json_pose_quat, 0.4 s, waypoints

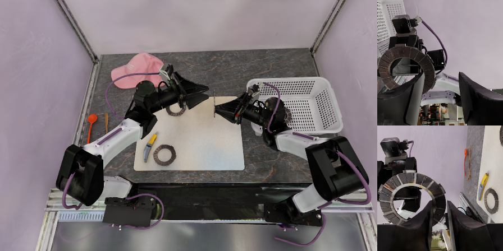R 313 -12 210, 43 90 -4, 1 -5 -100, 19. L 312 43 308, 51 -86 3, -7 -1 100, 48. Camera -133 5 945, 44 10 -89, 11 -99 -6
{"right": {"position": [0.313, -0.012, 0.210], "rotation": [0.671, -0.707, 0.149, -0.165], "gripper": 0.019}, "left": {"position": [0.312, 0.043, 0.308], "rotation": [0.686, 0.676, 0.163, 0.215], "gripper": 0.048}}

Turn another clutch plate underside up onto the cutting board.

{"right": {"position": [0.319, -0.012, 0.231], "rotation": [0.691, -0.680, 0.145, -0.199], "gripper": 0.000}, "left": {"position": [0.313, 0.043, 0.307], "rotation": [0.686, 0.676, 0.161, 0.215]}}
